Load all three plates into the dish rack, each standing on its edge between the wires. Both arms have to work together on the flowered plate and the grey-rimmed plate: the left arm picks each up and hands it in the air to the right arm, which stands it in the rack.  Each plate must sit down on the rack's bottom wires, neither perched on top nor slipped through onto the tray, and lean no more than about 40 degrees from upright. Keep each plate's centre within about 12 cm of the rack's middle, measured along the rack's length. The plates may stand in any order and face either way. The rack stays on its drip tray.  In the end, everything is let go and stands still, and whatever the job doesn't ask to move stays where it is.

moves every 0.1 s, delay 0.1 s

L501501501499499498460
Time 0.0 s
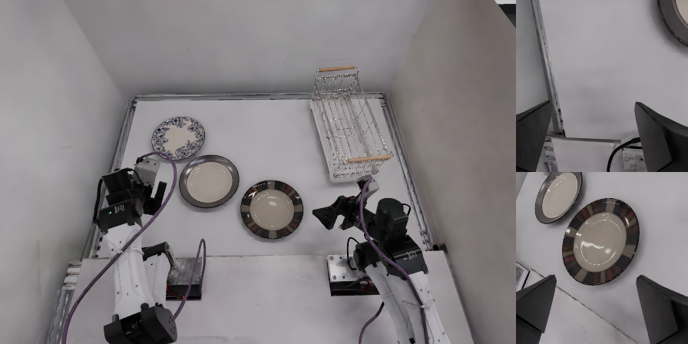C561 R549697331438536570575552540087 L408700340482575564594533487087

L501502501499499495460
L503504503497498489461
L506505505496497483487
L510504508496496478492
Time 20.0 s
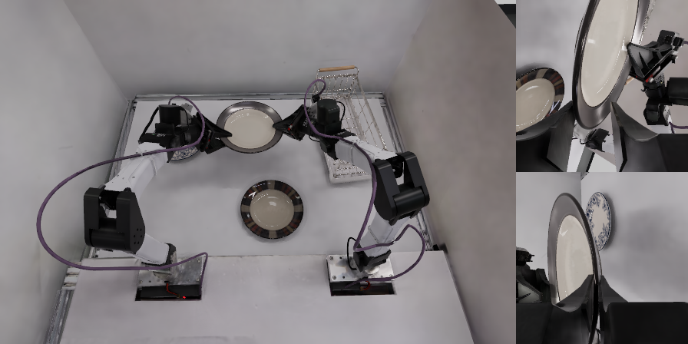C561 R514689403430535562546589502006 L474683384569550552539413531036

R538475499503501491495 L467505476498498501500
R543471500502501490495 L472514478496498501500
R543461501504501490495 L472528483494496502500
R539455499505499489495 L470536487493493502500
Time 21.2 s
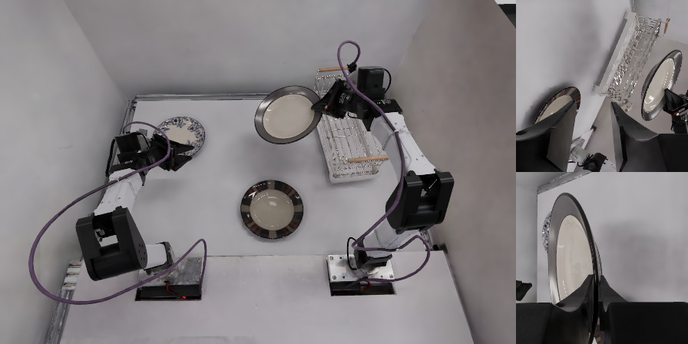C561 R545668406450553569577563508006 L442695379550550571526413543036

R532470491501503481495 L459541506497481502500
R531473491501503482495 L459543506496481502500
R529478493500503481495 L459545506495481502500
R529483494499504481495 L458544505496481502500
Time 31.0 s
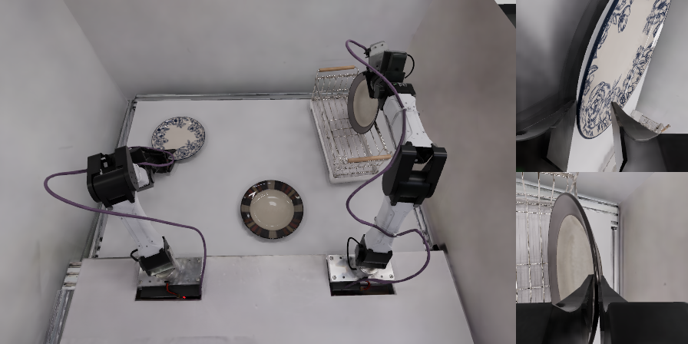C561 R601675434518553583592460505006 L414737403512555582506417555036

R499500499500500500523 L500499500501500500464
R499500499499500500520 L500498500501500500477
R499509498497500500500 L501496501502501500495
R499519498493500500500 L501495502503501500495
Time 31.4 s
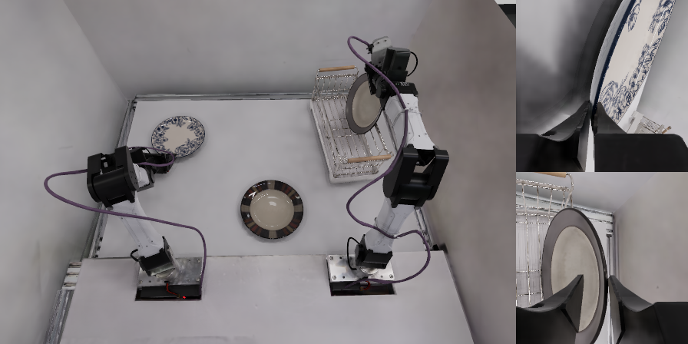C561 R601669435519547586591460502028 L414738403512557581506418556006

R499523499493500501500 L501495502502501500495
R499522499493500501500 L501496502
R498518499493500501500 L501490501
R496513499494500500500 L502485501
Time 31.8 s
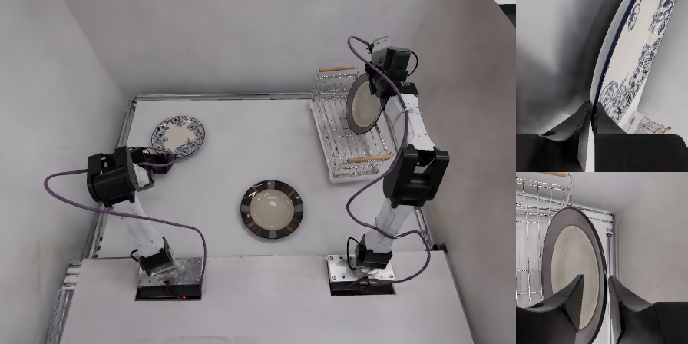C561 R601670434519548586591460503028 L414738403512557581506418556006

R494500498496501500500 L504472500
R491487497 L505458500
R486477496 L510444498
R483471496 L514433500505501501495
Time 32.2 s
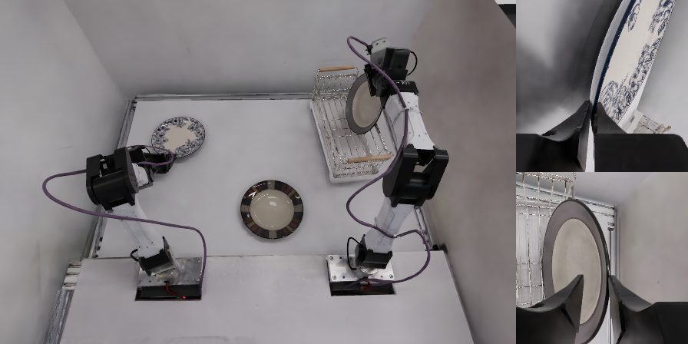C561 R601670433519551584591459505028 L415736401513559579505420559006

R480475494 L522435498507502501495
R478483491498502501500 L529443496507502500495
R480492491497503502500 L529456494505502500495
R479496489497503504500 L533466489503501499495
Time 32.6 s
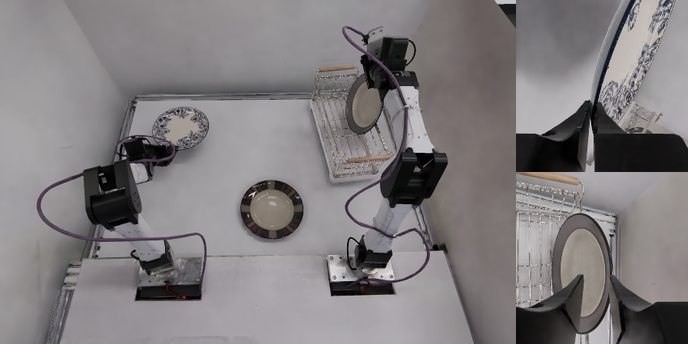C561 R594661432517551585591459507028 L422720401514557581508418556006

R478494489498503506500 L534471486502501499495
R476495488499504507500 L535470485503500499495
R481492489500504506500 L525472491505499499495
R482491489501503509500 L524468493506499499495
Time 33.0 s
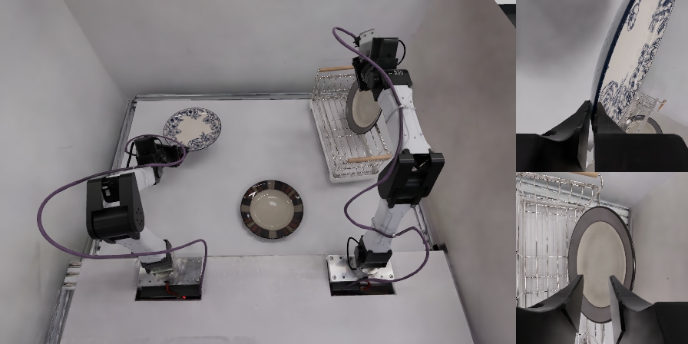C561 R587663429514556582592463509028 L434715396518559579511419558006

R484491487501503512500 L525467493507498500495
R482491485500503515500 L531465490507499500495
R483489486501502513500 L525468493507499500495
R479490485501501514500 L525468494507499499495
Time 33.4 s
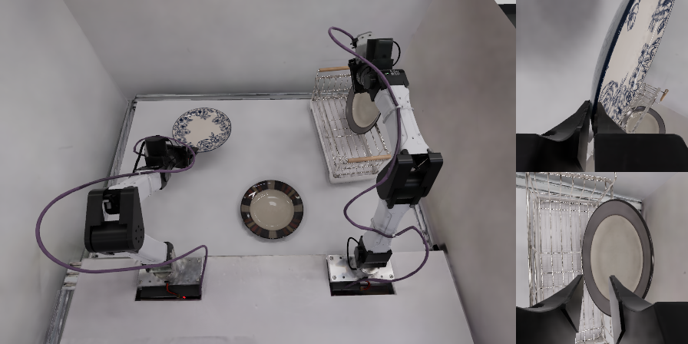C561 R583665427511559580595471508028 L444711392520558579513419557006

R476490484501500516500 L523469495507497499495
R473493482500499518500 L528467492506497499495
R478495484500499515500 L523468494507498499495
R477500484498499516500 L524466494508498498495
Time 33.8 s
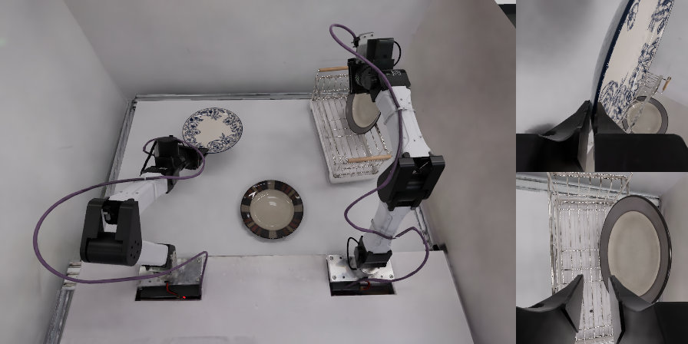C561 R578664425504560580598483508028 L455707388523558578515419557006

R476502484498499517500 L523465496508497498495
R473504482497499519500 L529463495508497499495
R477501484498499515500 L523463498508497498495
R476497485499499516500 L523459500509497497495
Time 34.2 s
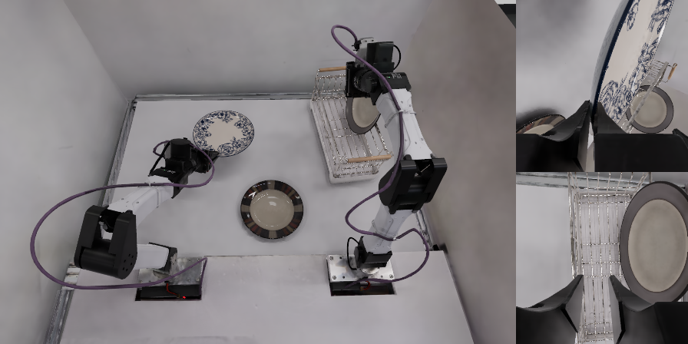C561 R573667421496563578600496509028 L464705383525560576518420557006

R475497485499499516500 L524453503511496497495
R472500483498498518500 L529445504512495497495
R477497487499499515500 L525445506513496496495
R475496487500499517500 L526443506513496494495
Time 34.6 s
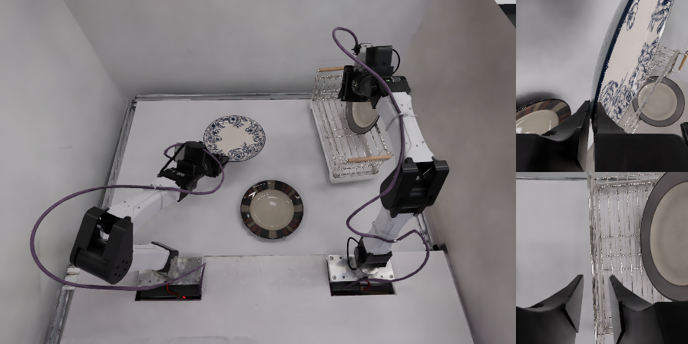C561 R568669418487565575599509509028 L474703378526562574522421558006

R472496487500499519500 L524445506513494494495
R472497485500498519500 L524447505512493495495
R467496485500498523500 L525448505512495495495
R463496484500498525500 L520450507511495494495
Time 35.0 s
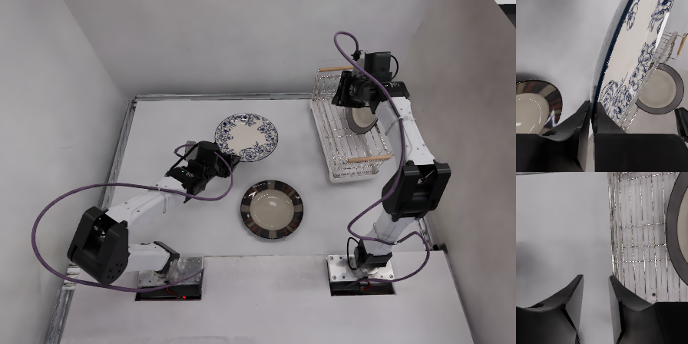C561 R563672414478565572597524508028 L484697375529560575523420555006

R459497482499498528500 L508457512511493495495
R456496482499497530500 L500463515510492495495
R456495483499497531500 L497467516509492495495
R457494483500497531500 L497468516509493495495
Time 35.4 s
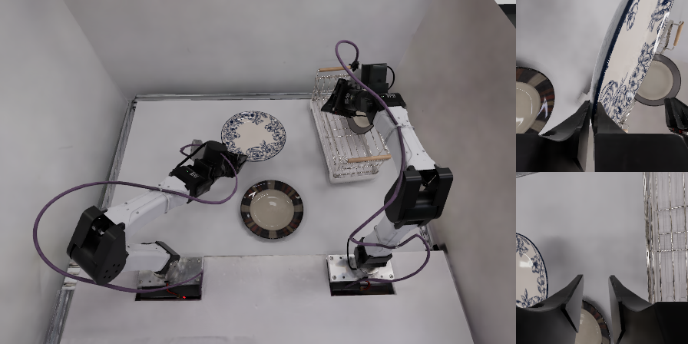C561 R554675408463562569589546507028 L488694373530559575523419554006

R457493483500497531500 L498467516510493495495
R456492483500497531500 L499466516510494495495
R458489484500497530500 L500467515510494495495
R462488486501497528500 L500473511508496495495
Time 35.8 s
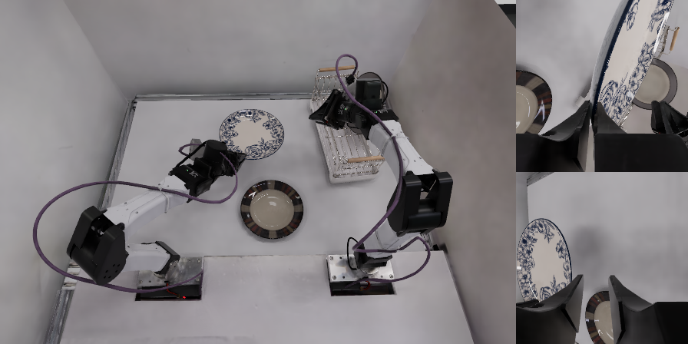C561 R544679402447554565574567504028 L487691375527557577521418553006

R468486489501498524500 L501482507506498496495
R473485491502498521500 L501490502503500498495
R477484492503498518500 L501494500
R480485492503498515500 L501496499
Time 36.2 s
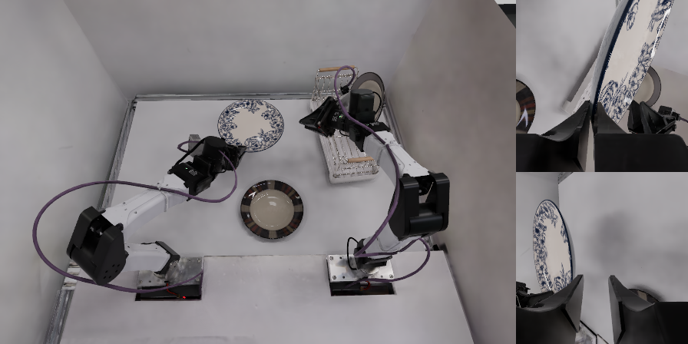C561 R536681399437545564559581501028 L487687378526552581517415549006

R483486492503498513500 L500497499
R484487492503498512500 L500498499
R487488493503498509500
R488489492502498509500
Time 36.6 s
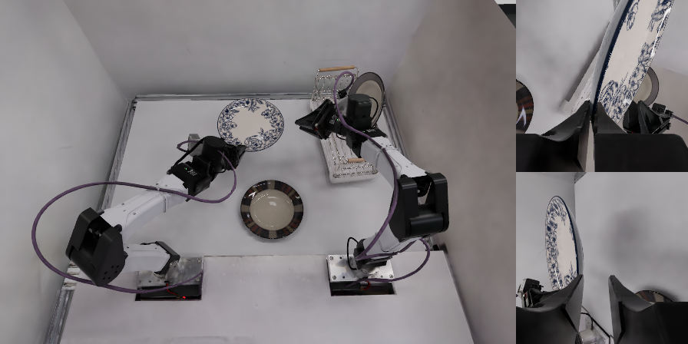C561 R532681398433538563550586501028 L487686378526551582517414548006

R488489493502498509500
R488491492502498508500 L501502499
R490491493502498506500
R492490494502498505500
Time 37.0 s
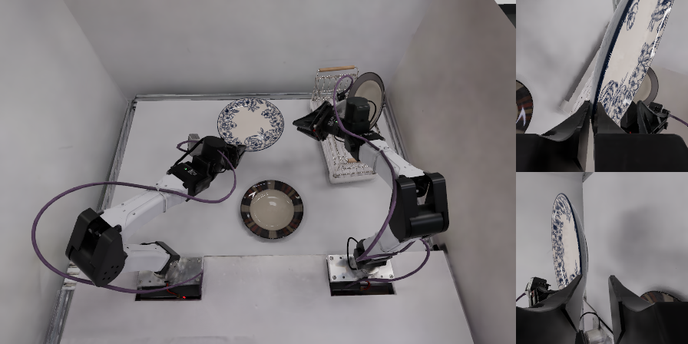C561 R530681397431535563545589501028 L487686378527551582517414548006

R494490495502498504500
R495492494502498503500
R496493494502498502500
R496493494502498502500
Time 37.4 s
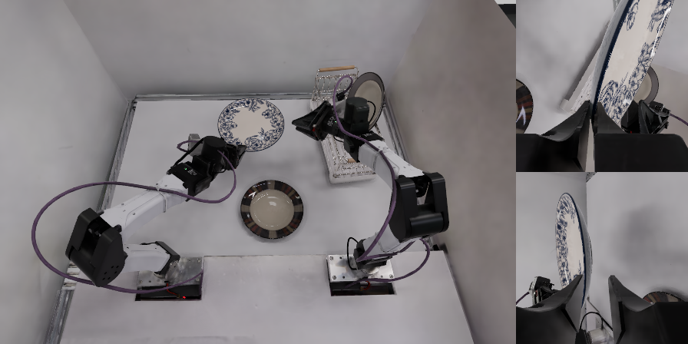C561 R530680397430533563544590501028 L487686378527551582517414548006

R496493495502498502500
R497495496
R498498498
hold
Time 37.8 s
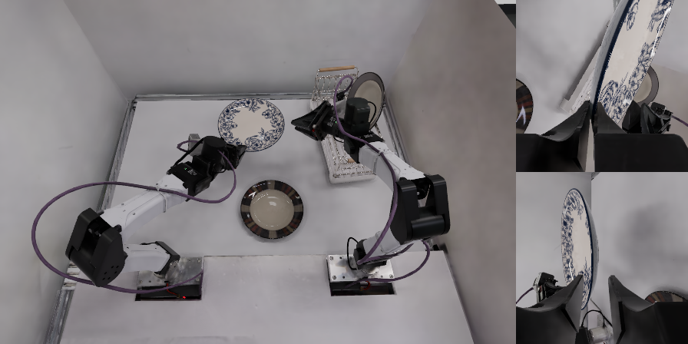C561 R529678395428531563542591504028 L488686378527551581517414548006

hold
hold
hold
R496501502500500499524
R492501502501500499524
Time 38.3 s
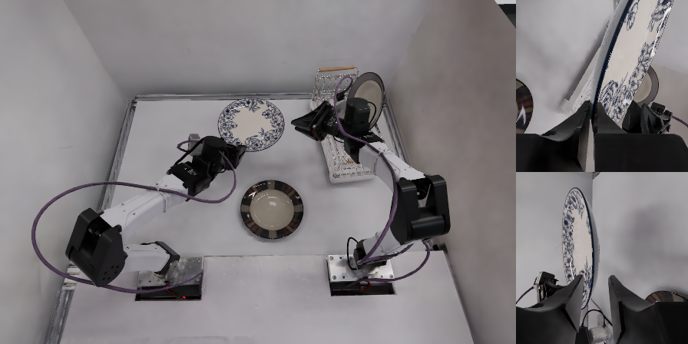C561 R529678395428531562542591504031 L488686378527551581517414548006

R483503505502501499517
R478504510503502499500
R478508515503503499500
R482512520502504499500
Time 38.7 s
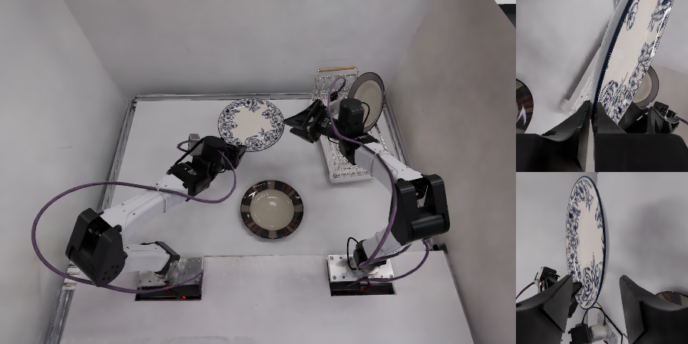C561 R522677393425529560541591508051 L488686378527551581517414548006

R489513522500505499500
R492509522501505499500
R493504521502505499500
R493500520503504500500
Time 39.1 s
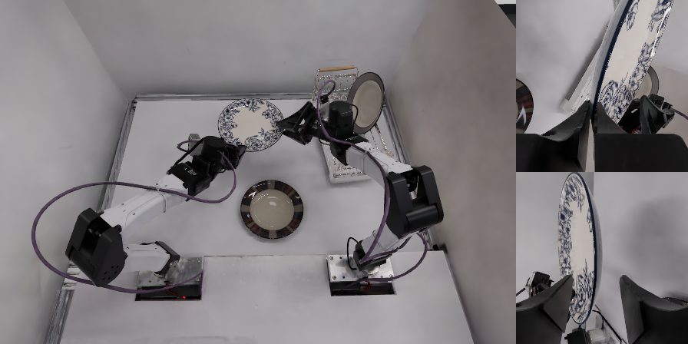C561 R518682395426530560542591506051 L488686378527551581517414548006

R493498520503504500500
R494497520503504500500
R494497519502504500500
R494498519502504500500
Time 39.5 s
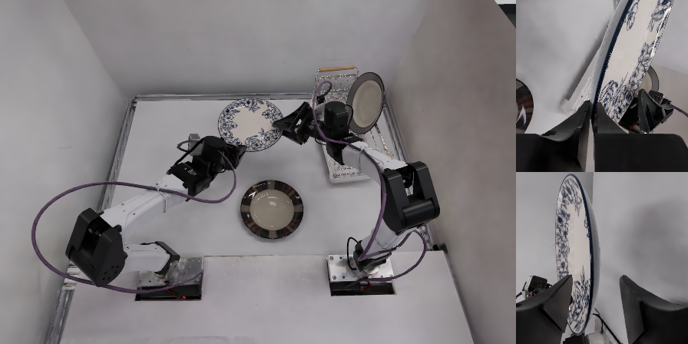C561 R515683397426530560542591507051 L488686378527551581517414548006

R495498518502504500500
R497498517502504499500
R499496516502504499500
R500495515502503499500
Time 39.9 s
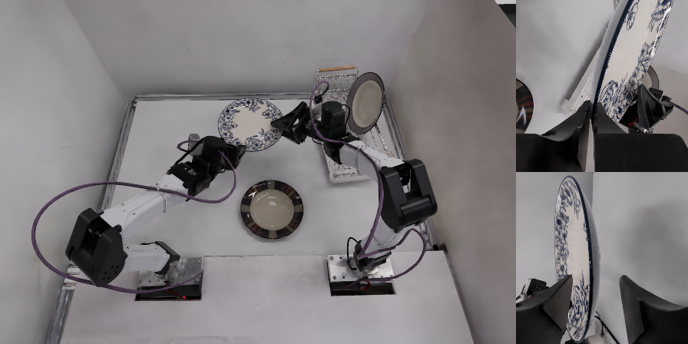C561 R514684398426530561542591506051 L488686378527551581517414548006

R501496514502503500500
R501498513502503499500
R501499511501503499500
R501499508
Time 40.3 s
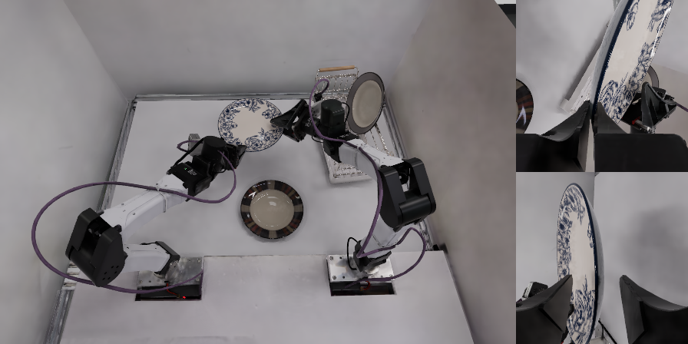C561 R514683400427529562542590507051 L488686378527551581517414548006

R501499505
hold
R501502500
R500502499
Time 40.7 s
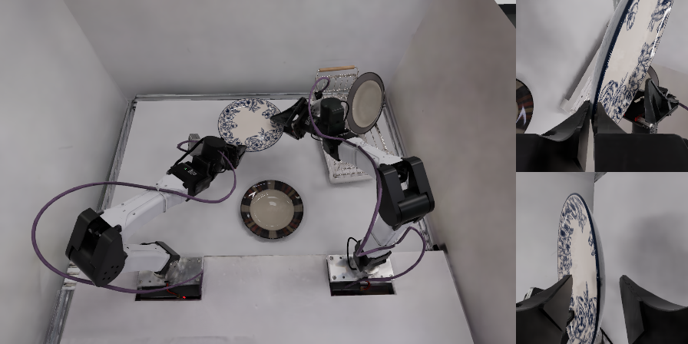C561 R514682401428529564542590507051 L488686378527551581517414548006

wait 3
R500501499500500500460
R501501499500500500460
R501501499500500500460
R500500499500499500487
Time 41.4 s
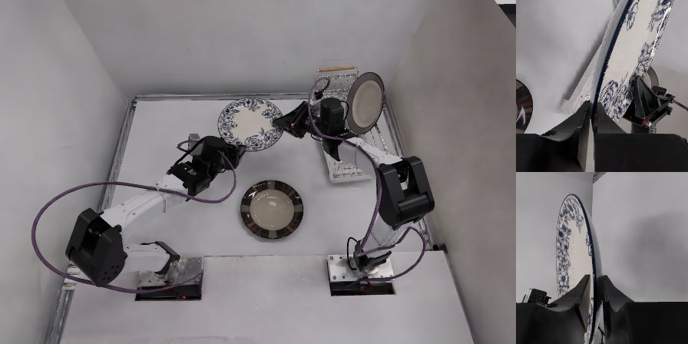C561 R514683402429530564543590506010 L488685378527551582517414548006

R499499498500499501493
R499499498500499501493
R499498498500499501493
R499498498
R499499498
R499499499
R499499499
R499499499
hold
hold
hold
hold
R499499499
hold
hold
hold
R499499499
hold
hold
R499499499
R499499499
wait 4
R499499499
R499499498
hold
L500501500500500500531
L500500500500500500531
L500501500500500500527
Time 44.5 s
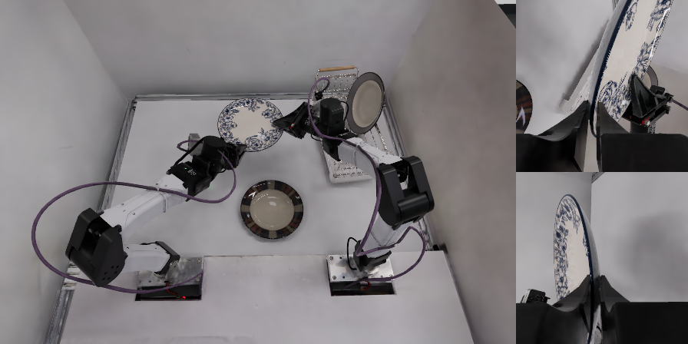C561 R514684401429530563543590506008 L488684378528550582516413547021

R502495504 L498508497
R502494504 L498508497
R502494504 L498508497
R501495504 L498508497
R501495504 L496506492
R502495504 L495504487
R509491504502502498493 L490500474
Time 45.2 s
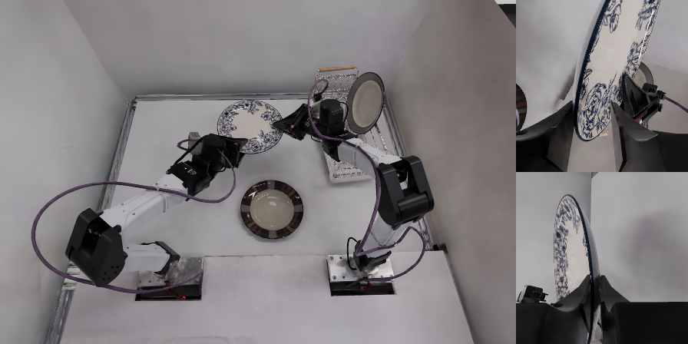C561 R514685400428530562543590505008 L488683378528549583515413546036

R515489504502502495493 L487497463
R527482503502503491493 L485503461498503502500
R539474503502504488493 L485511465497505503500
R542464503504504488493 L485522472495505505500
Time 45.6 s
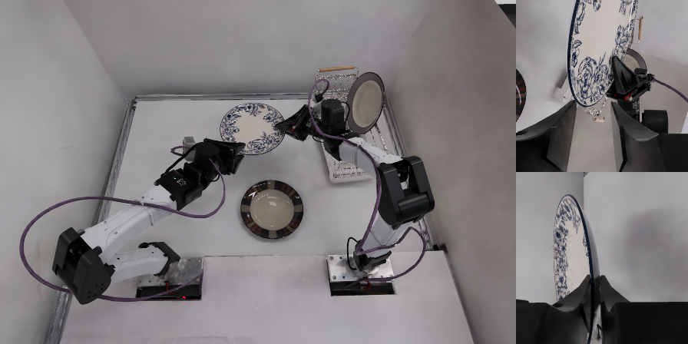C561 R517687401430536562547588502008 L486676369532544584513410542036

R543454501506503488493 L489538475493510507500
R541452499507502487493 L492544477493514508500
R542456496505501486493 L493546478494518508500
R533468494503500488493 L496537483495516507500
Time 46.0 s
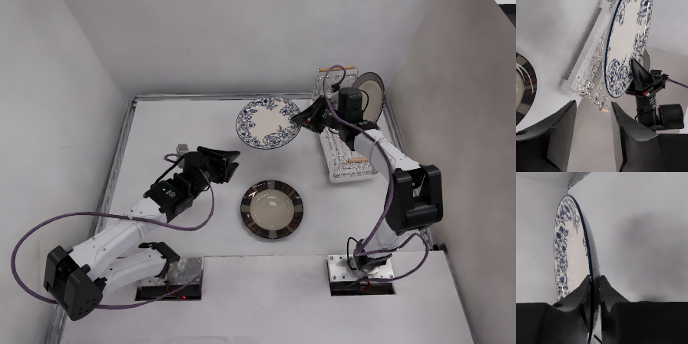C561 R530679403438542566558582502008 L482680363536545581516411543036

R534472493502501488493 L500532482497518505500
R535473492502501487493 L501530481498520504500
R540469492502501485493 L499534479498522504500
R534468493504501488493 L499529482498518504500
